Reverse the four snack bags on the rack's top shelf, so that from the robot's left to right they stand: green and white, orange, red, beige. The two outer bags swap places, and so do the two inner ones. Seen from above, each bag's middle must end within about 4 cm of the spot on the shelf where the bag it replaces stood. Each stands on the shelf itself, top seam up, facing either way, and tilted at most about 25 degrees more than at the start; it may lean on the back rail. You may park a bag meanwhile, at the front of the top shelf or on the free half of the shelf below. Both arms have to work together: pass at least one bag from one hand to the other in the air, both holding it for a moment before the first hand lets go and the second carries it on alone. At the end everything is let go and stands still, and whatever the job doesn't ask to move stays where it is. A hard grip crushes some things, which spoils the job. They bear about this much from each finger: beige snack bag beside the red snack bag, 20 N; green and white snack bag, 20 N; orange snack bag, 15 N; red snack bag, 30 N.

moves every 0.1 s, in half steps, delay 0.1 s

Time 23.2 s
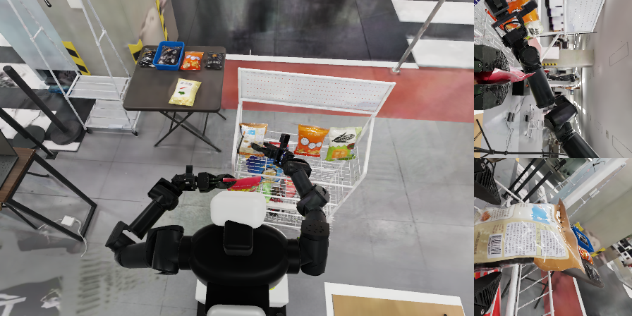C559 R523828474438533571574556538090e574767352 L497782389600500505505504400008e389773311

R508502475502496504490
R510504475502496504490
R508502475505496506490
R508502475505496506490
R508504475502496504490
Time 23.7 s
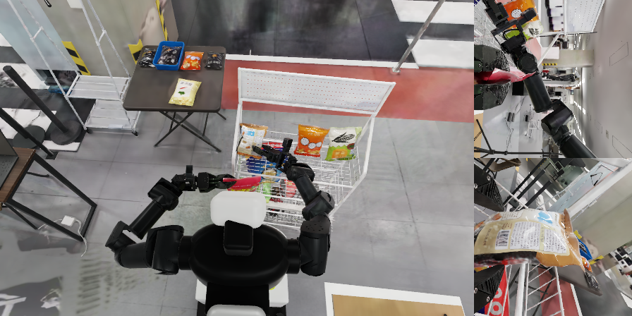C559 R524828468434528570570558543074e579771346 L497782389600500505505504400008e389773311

R508504477500496504490
R506504477502496504490
R504504478502496504490
R504504478503496506490
R504504480503496506490
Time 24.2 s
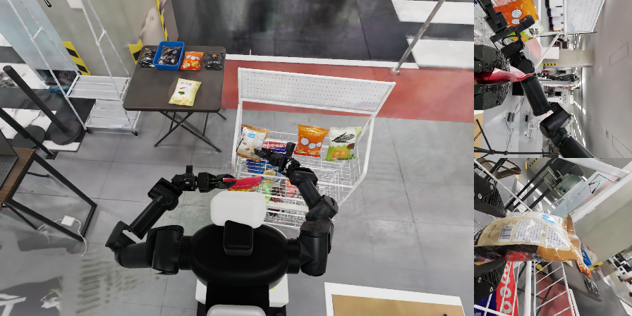C559 R526828463431525568567559545061e583773343 L497782389600500505505504400008e389773311

R504504480500496504490
R502504482500496504490
R500504482502496504490
R500504482503496506490
R502506482503496506490
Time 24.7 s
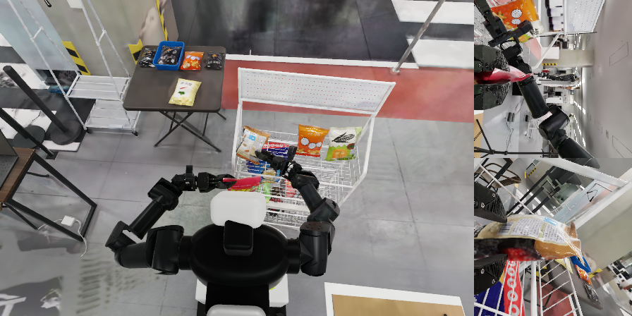C559 R526829458428520566562561549045e584775340 L497782389600500505505504400008e389773311

R505508486500498504490
R503508486500498504490
R501508486503496506490
R503512486501496506490
R501510492500498502490
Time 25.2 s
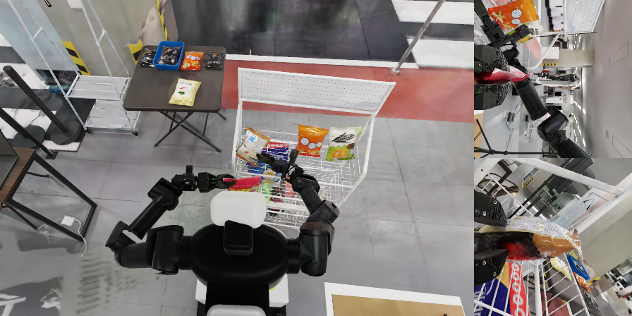C559 R527829454425514564557563553030e584776339 L497782389600500505505504400008e389773311

R502508498500500498490
R498506498498500498490
R498506496498500500490
R500506496498498500490
R500506496500498498492
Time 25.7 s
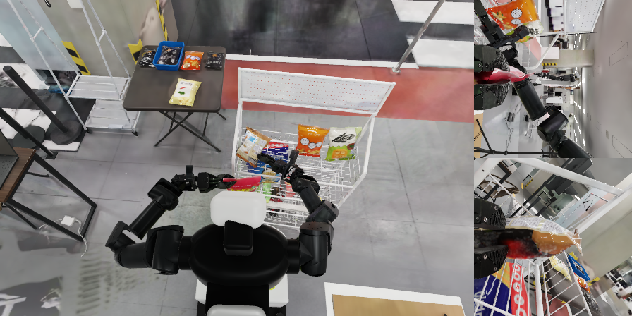C559 R527830454425514564556564553019e583776339 L497782389600500505505504400008e389773311

R498506498500500498493
R500506498498500500495
R500504498498500500495
R500494498500500500505
R500484498
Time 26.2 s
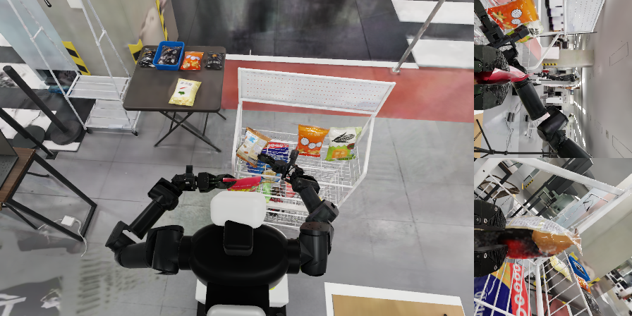C559 R527830454425514564557563553018e583776339 L497782389600500505505504400008e389773311

R500486498
R500488502
R500488504
R500488504
R500488504
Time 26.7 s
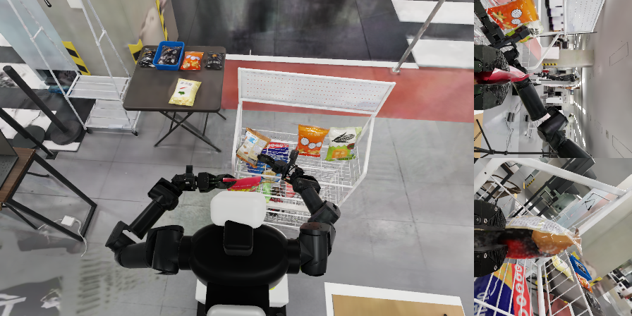C559 R527830453424515564557563552018e585776338 L497782389600500505505504400008e389773311

R501490506
R500490504
R500492504
R500496502
hold
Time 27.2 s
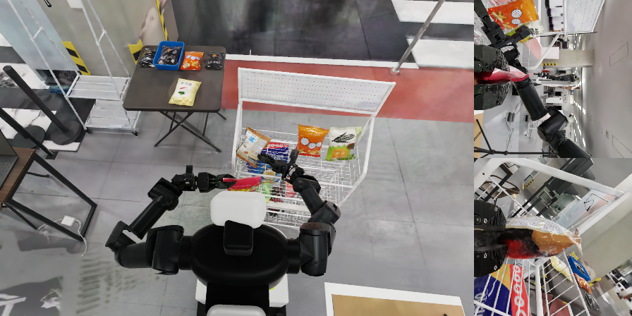C559 R527829453425515564557563552018e585776338 L497782389600500505505504400008e389773311

hold
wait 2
R528498494500502500500
R557498489500506500500
R577500485500508500500
R549504488
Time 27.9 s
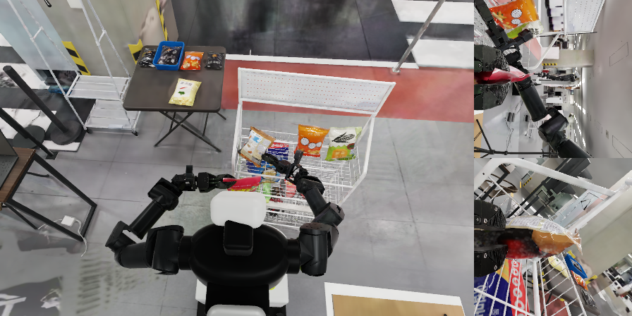C559 R535828452426514566558563551018e589776336 L497782389600500505505504400008e389773311

R545500488500504500500
R557498487500504502500
R577502485502506500500
R551504491
R549504490500506500500
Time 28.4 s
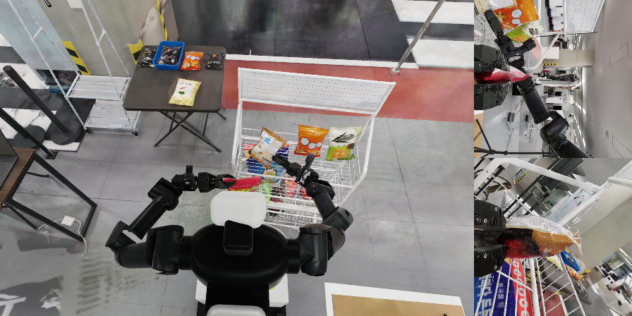C559 R549827450429512569559563550018e595775331 L497782389600500505505504400008e389773311

R561500487500506502500
R577502483500506500500
R551504489
R549504490500506500500
R555502487500506500500
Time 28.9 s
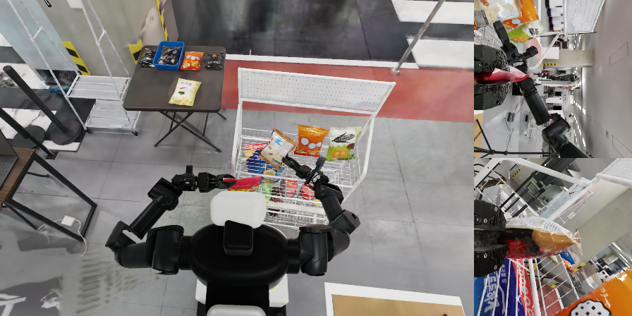C559 R562827447432511572561564548018e600774328 L497782389600500505505504400008e389773311

R563502486500506498500
R549500490
R530502493500504500500
R526508494e497506494
R526512494
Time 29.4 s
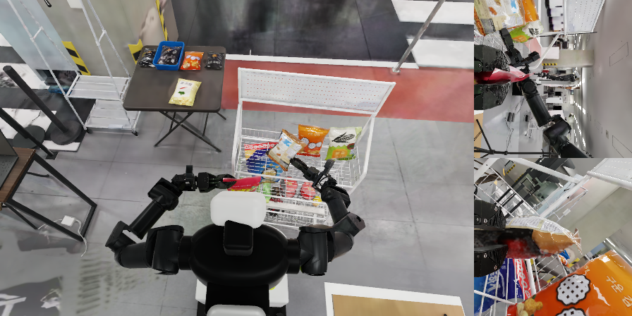C559 R573826445434511575562563546018e602773326 L497782389600500505505504400008e389773311

R524510496
R520508496498504500500
R516506499
R516508497
R518506496
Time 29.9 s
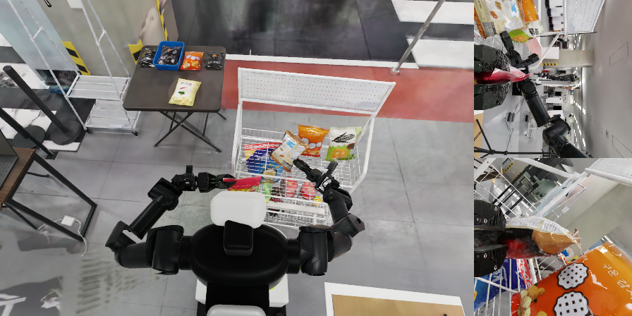C559 R577828444435511576563564545018e602774326 L497782389600500505505504400008e389773311

R508506497500500500514
R502510500500500500511
R500508500500500500532
R500506498500500498527
R502506498500500498519
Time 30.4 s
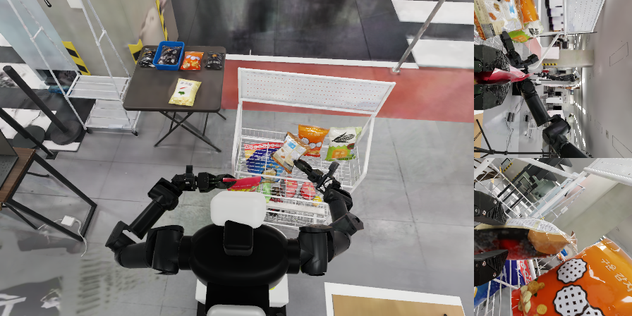C559 R579829444436510576563564545039e600774327 L497782389600500505505504400008e389773311

R502506498498500500507
R502506496
R500506496
R500504498
hold
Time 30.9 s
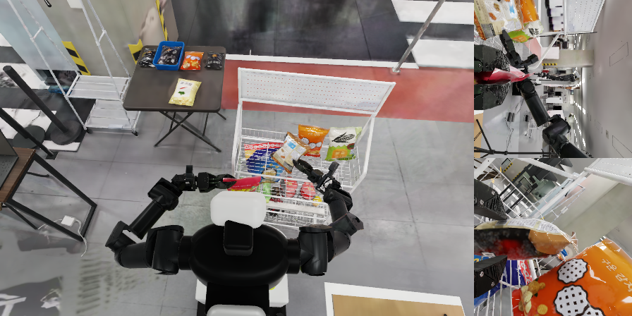C559 R579829444436510576563564545051e601773326 L497782389600500505505504400008e389773311

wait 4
R512494495493510491512
R521488490486520481512
R516474480486518479509
R509472483486518481500
R526466494488518481500
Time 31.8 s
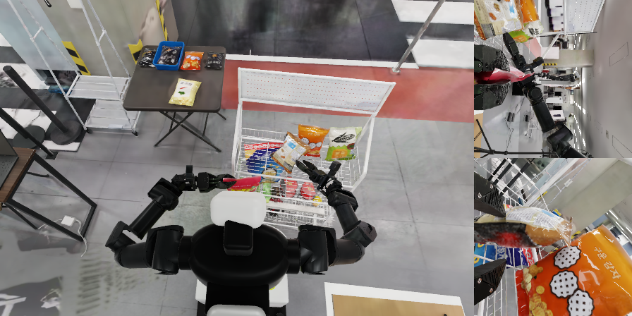C559 R585828442450527583577558527062e612769314 L497782389600500505505504400008e389773311

R540458502490518479500
R564446518494516476494
R573438528498512478494
R582436539500514476490
R582436543500514476492
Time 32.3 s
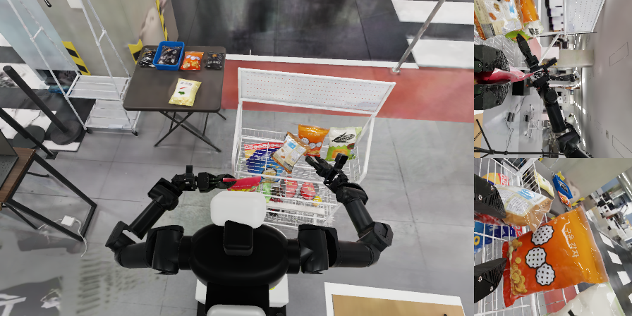C559 R601818445471542586590542510058e621759309 L497782389600500505505504400008e389773311

R568444540500512480489
R562454539500510482491
R553462535501510484494e496496522
R554462539501510484491e493498529
R550460544501510486493
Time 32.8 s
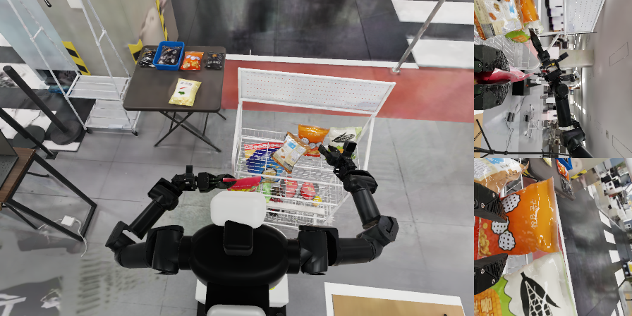C559 R618807454489547587597524500045e622754315 L497782389600500505505504400008e389773311

R552460546501510484495
R548466548501510484492
R546468548499510486493
R544468548499510486495
R549464550501512484491
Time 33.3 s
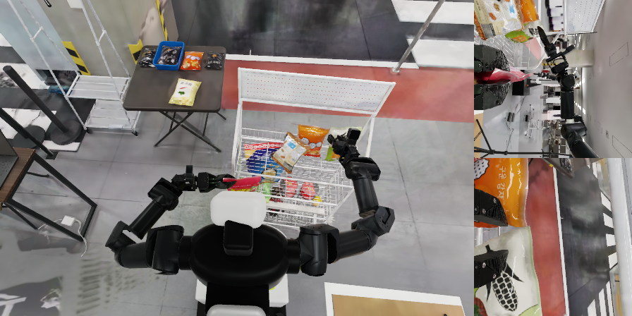C559 R631799465504549587599510491035e619752325 L497782389600500505505504400008e389773311

R546468548501510484493
R542470544499508486495
R525480530499506494500
R518482524500504496492
R522488522499504492493
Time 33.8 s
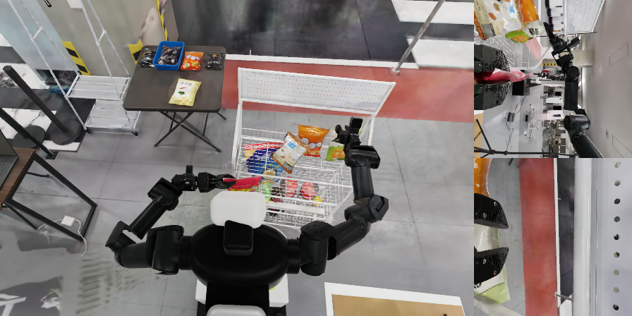C559 R641793475516548586598498483027e614749336 L497782389600500505505504400008e389773311

R518482524501504492495
R514486521500504496500
R510490517500502498500
R509490513500502496500
R507492511
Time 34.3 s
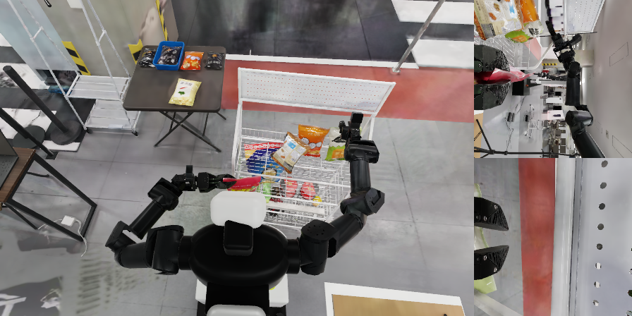C559 R646791480522548585598492480022e611746342 L497782389600500505505504400008e389773311

R505492512502502498500
R507492511502502498500
R507494511500502498500
R503494508
R498496504
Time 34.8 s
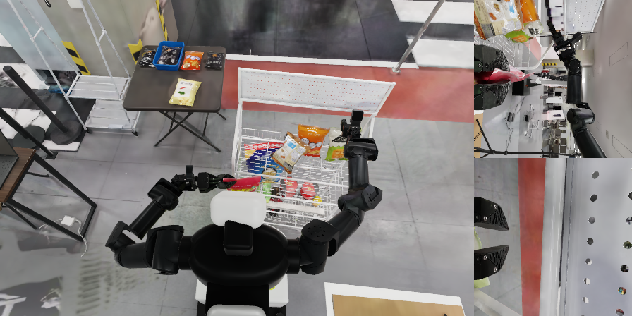C559 R649789482525548584597489478022e609745345 L497782389600500505505504400008e389773311

R496500502
R496498502
R496498502
R496498502
R496498502
R496498502
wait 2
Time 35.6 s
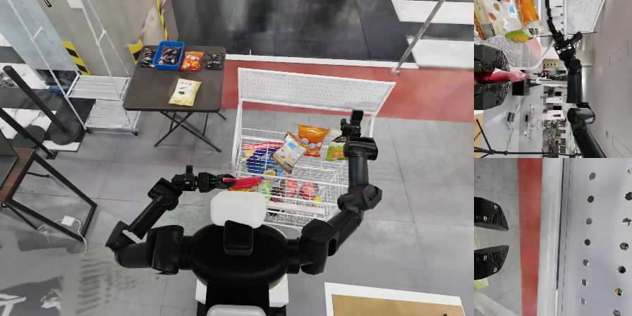C559 R648789482525547585597490478022e608745346 L497782389600500505505504400008e389773311

hold
R498520502498500498504
R494540503494500499500
R492554501492500501512
R496550502492500501511
R496532482494502501508
R492512461
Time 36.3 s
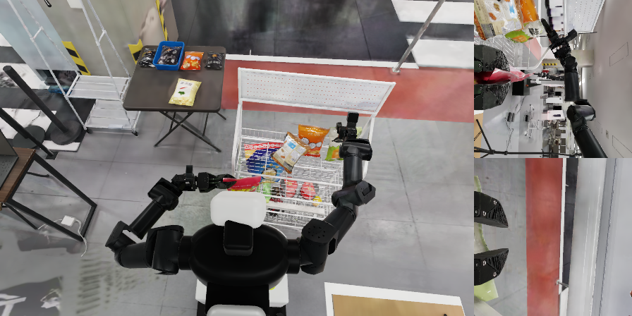C559 R646799483524551582597489479032e605746349 L497782389600500505505504400008e389773311

R494504450
R486508453
R484510453
R486512451
R493482463496496496500
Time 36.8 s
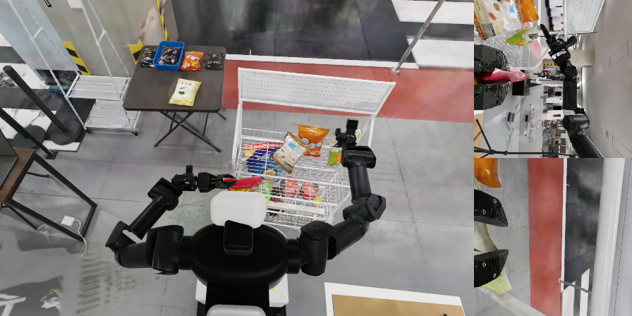C559 R644799472525551582597489478034e614750336 L497782389600500505505504400008e389773311

R498454474493494495500
R507456485491488485500
R509474491486482477500
R507496489482480478507
R507498491482480478507
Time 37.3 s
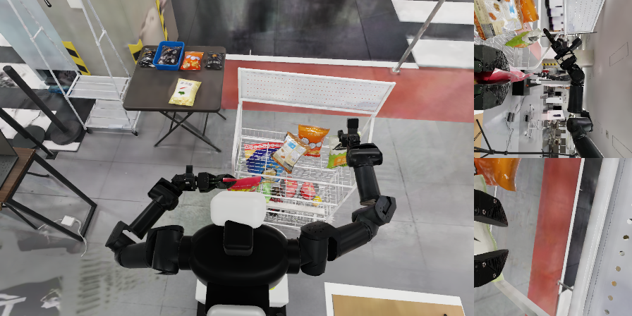C559 R644793466522556580597476490035e619745332 L497782389600500505505504400008e389773311

R509498491482482476505
R509502491480482476500
R509502491480480476508
R513500491482480476507
R513502489482482476506
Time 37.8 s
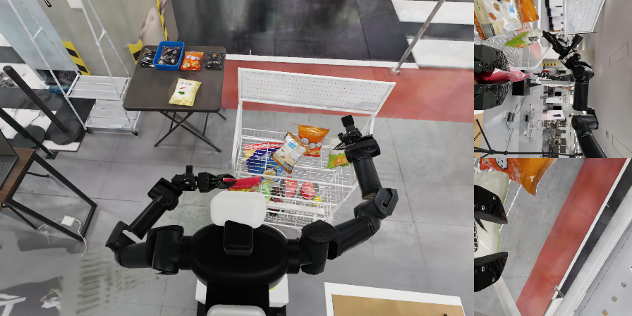C559 R645793464520565573589456514044e620739335 L497782389600500505505504400008e389773311

R513502489482482476500
R511502491482480476508
R513502491480480476507
R513502491480482476505
R509502491482482476500
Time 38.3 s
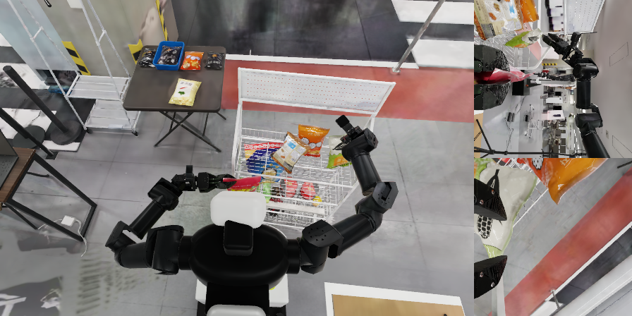C559 R647794462523573565572443538052e619734338 L497782389600500505505504400008e389773311

R505504491482480478508
R507504491482480478508
R511502491482480476506
R509504491482480476500
R509504491482480476507
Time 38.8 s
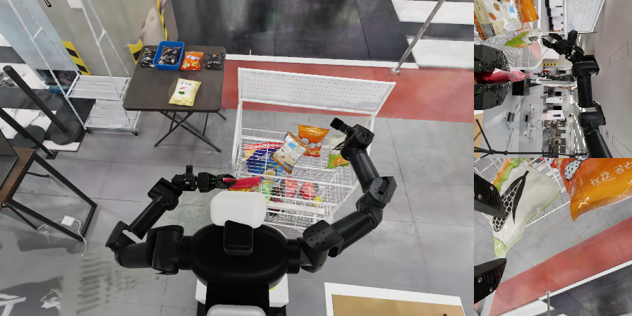C559 R649794459528577557550438560060e618731340 L497782389600500505505504400008e389773311

R507504491480480478507
R509502491480480478506
R511502493482480476500
R511502491482480476508
R507504491482480478507
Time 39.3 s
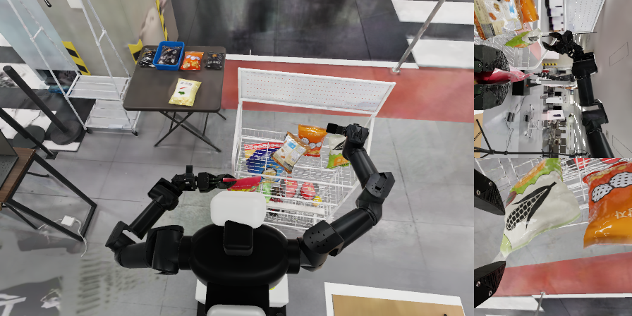C559 R651795457535580549523442578068e617729342 L497782389600500505505504400008e389773311

R509502491482482478505e494502505
R509502491482482476500
R504504496489488487500
R502504498
R504500500
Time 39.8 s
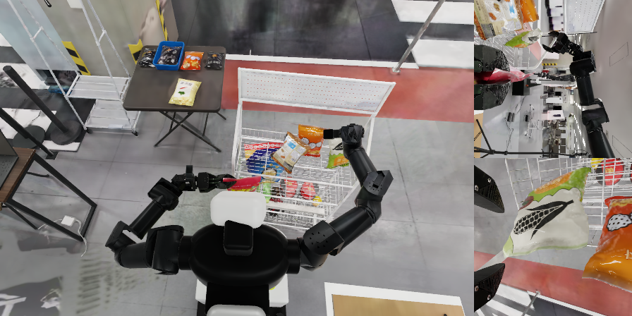C559 R653796455542580544502451587073e616729343 L497782389600500505505504400008e389773311

hold
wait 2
R505516510502494500500
R510532519502490500500
R514542519500488502509
R514542519500488502509
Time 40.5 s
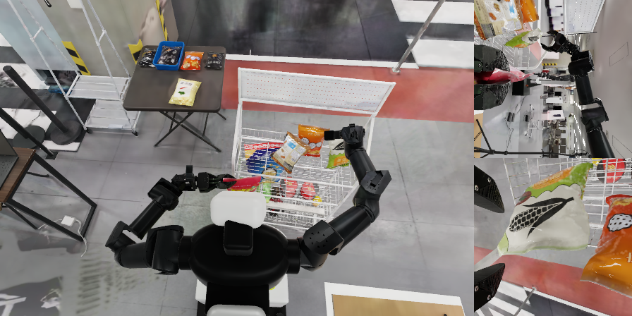C559 R653798458540579547498450587073e615730344 L497782389600500505505504400008e389773311

R518540519502490500507
R516542519502488500500
R510528477486498499494
R510510435474510498495
R498494450480508500490
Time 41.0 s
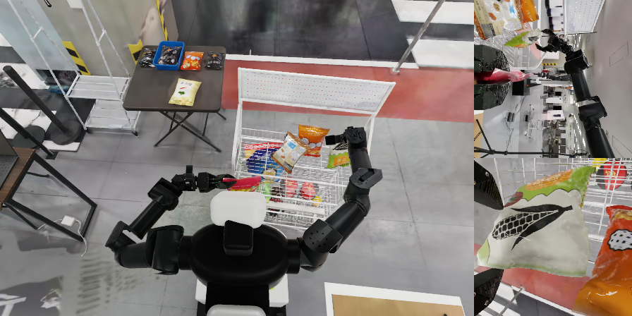C559 R656808458536582544491456589079e609733350 L497782389600500505505504400008e389773311

R489494471486504501491
R488492483488502501490
R493490489492502501491
R493492491492502501490
R491494489492502501491
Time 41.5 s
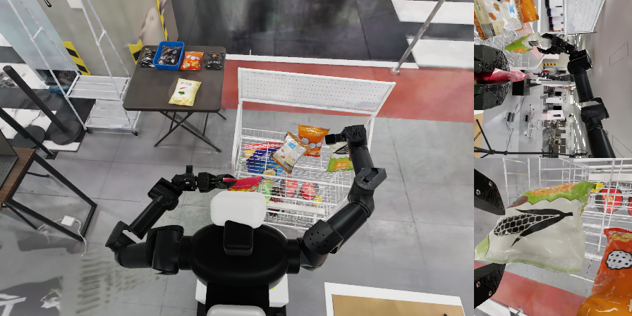C559 R654806451537587532495467594066e611730349 L497782389600500505505504400008e389773311

R491492491492504501490
R491492491492504503492
R491492489492502503490
R493492487490502501492
R488492483488504503490
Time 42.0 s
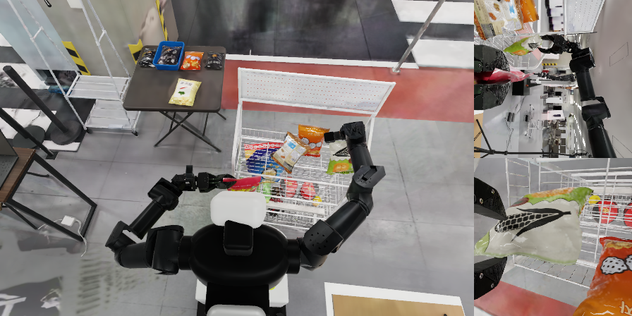C559 R652805448536590524498475597052e609729351 L497782389600500505505504400008e389773311

R486492479484504505492
R488494475485506507490
R490494477485506507492
R485494465485508511490
R480492454485512515492
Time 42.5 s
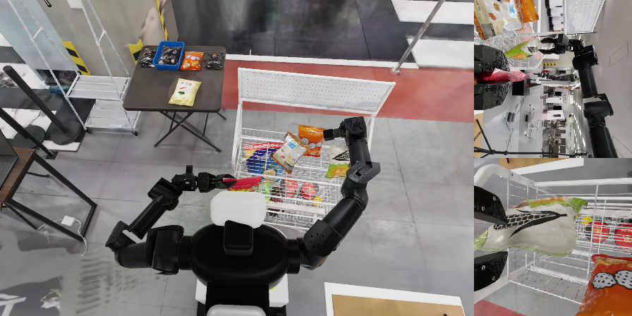C559 R648803441531594509503489599039e605727354 L497782389600500505505504400008e389773311

R483486447488508519491
R485482449490502523493
R490482451494500523495
R492488457496500518500
R493494468495500512500
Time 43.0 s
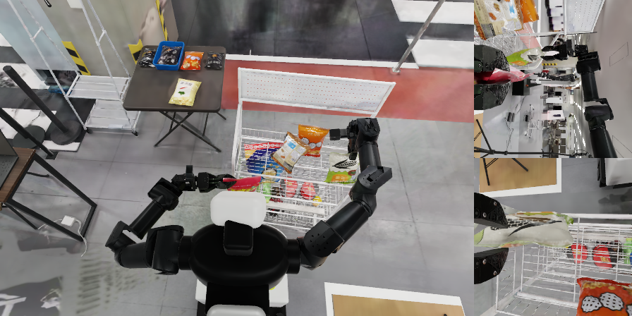C559 R644800428514599498509500600029e612725349 L497782389600500505505504400008e389773311

R492500475495500512500
R492502477497500514500
R500502476497502512500
R500502480497502510500
R499502484497502508500
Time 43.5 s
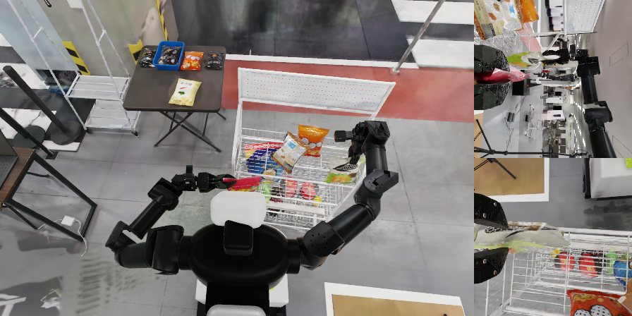C559 R642800421503600495509505600028e615725345 L497782389600500505505504400008e389773311

R501502490
R502502496500500502495
R500500498500500502495
R500500498500500500490
R500500500500500500490
